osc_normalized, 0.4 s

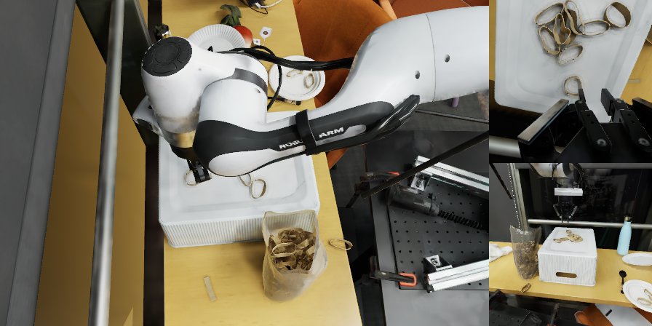R 764 -13 239, -1 2 -100, -40 92 2, 31. Camera 640 332 985, 4 -44 -90, -100 -6 -1

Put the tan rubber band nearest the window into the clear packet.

[-0.003, 0.004, 0.003, 0.000, 0.000, 0.000, 0.32]
